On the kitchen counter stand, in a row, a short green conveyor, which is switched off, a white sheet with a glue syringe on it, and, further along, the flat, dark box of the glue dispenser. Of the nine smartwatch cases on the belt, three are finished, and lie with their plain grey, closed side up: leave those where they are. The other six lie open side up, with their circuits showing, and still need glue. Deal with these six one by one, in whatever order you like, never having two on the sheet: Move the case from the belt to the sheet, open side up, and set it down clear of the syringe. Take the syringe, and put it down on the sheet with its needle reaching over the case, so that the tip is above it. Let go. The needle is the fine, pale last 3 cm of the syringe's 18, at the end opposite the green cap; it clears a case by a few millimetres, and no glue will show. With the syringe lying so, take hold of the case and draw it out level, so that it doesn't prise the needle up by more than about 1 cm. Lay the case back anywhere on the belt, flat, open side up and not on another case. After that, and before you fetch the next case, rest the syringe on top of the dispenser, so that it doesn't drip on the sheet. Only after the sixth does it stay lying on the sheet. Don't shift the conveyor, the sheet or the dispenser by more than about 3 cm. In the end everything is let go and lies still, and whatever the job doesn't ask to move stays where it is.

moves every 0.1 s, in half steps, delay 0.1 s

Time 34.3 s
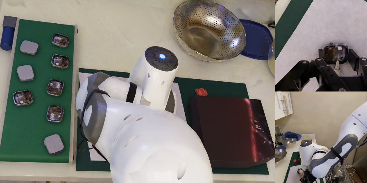C555 R544714352500600500435500576046e520584254

R460496464
R451484455
R446474449
R442446451498510499490
R440420457500518497490
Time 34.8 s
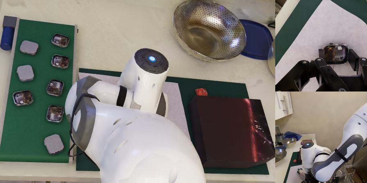C555 R538713349499600500433499574046e518582251

R407408455500532497490
R376406450498546499490
R345422445498558499490
R331438440497566498490
R329456439496568499490
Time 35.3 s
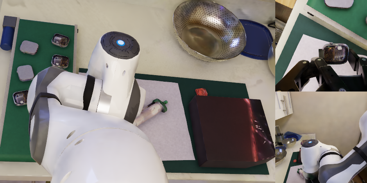C555 R518700346499600502450498586046e509577240

R333468442496568499490
R358484447496560499490
R381498454497550498490
R415514461497538498490
R442524468498530499490
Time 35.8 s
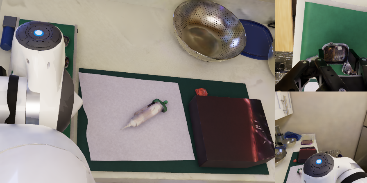C555 R487696340500600501481499598046e502575234

R469530478498520499490
R482532487500514500490
R490532493500510500490
R495528497501508498490
R495524497500508497490
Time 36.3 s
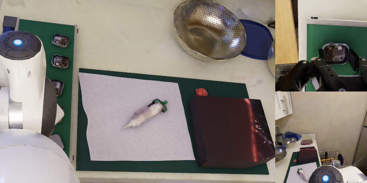C555 R482701336499600500489500599046e501575235

R497518498500506497490
R497512498500506497490
R497508498501506498490
R498504499501506498490
R498504499501506496490
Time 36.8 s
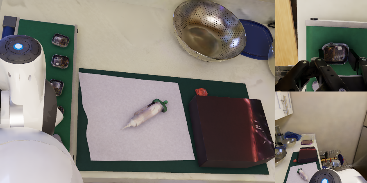C555 R481703336499600500490500599046e501575236

R498504496500506497490
R498504496
R500502497
hold
hold
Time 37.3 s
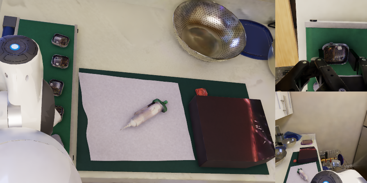C555 R481703336500600500492500600046e501575236

hold
hold
hold
hold
hold
R500498500500500500540
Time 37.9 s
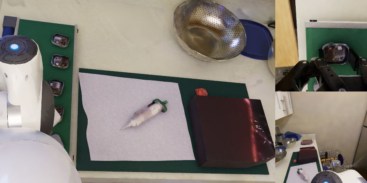C555 R481703336500600500492500600046e501575236

R500494500500500500540
R508482503500500500540
R514470508500500500534
R548464519500494500525
R577460530500488500516
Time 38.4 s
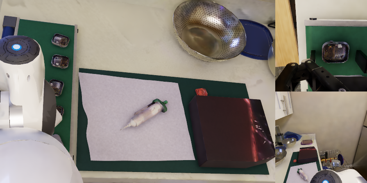C555 R482703337500600500493500600076e502575237

R618466545500476500506
R646474553497468500500
R662484559497460500500
R661494567496456502500
R659504570496452502500
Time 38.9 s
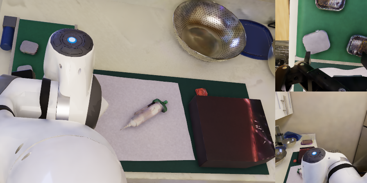C555 R506700344501600502479498598087e506576238

R655508572496450502500
R656508575496450502500
R654508576495450504500
R650510576495454504500
R646512575495460504500
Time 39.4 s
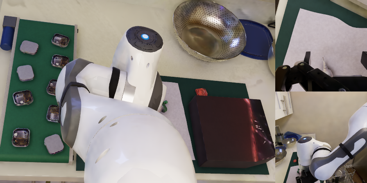C555 R537702354502600502453499588087e516581249

R620518566496468502500
R595520556498476503500
R560522543497484505500
R538520532497488505500
R521514522498490503500
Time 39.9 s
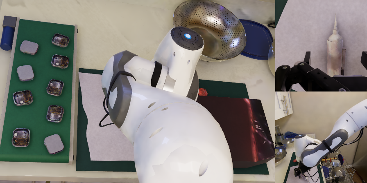C555 R557707363501600501441500581087e525588258

R513510517498492503500
R508500513499494502500
R506494512
R507490510
R506488512
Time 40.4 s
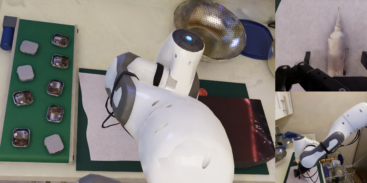C555 R558711364501600500440500580087e527591261

R506488512
R506488512
R506490509
R502494504
hold
hold
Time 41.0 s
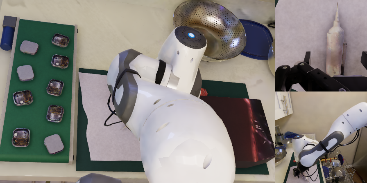C555 R559709365501600501439500579087e527591261

hold
hold
hold
hold
hold
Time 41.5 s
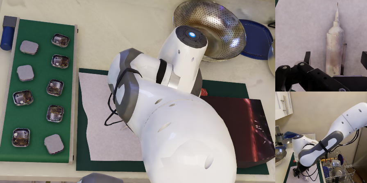C555 R559709365500600500438500579087e528592261

R500520500500500500460
R503540500500502500460
R502536501500502500460
R505526503501502498460
R507510507504502498460
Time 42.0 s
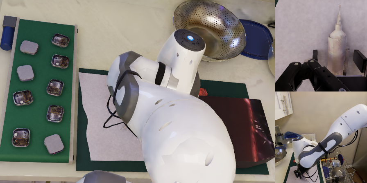C555 R559713364499600498438501579060e529593262

R506498509504502498460
R506496509504502498460
R504498508504500498464
R504500505504500498473
R504500505504500498473
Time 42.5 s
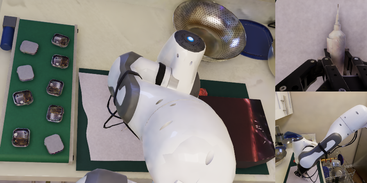C555 R559714365499600499438501579027e529593263

R505480506504502498473
R506462505
R524424500502510497490
R540390492501516498490
R580382481500528500490
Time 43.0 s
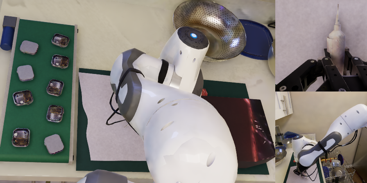C555 R561709366500600500439500579027e529593262

R612388474499540502490
R644422471499550502490
R663456472499554502490
R671482478499556502490
R674500484498558503490
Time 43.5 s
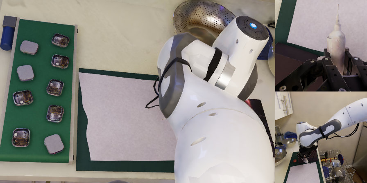C555 R587692361502600501460500592027e533592258

R662510493499552504490
R649514501499544504490
R620518507499534504490
R594518513499526504490
R563522515500518503490
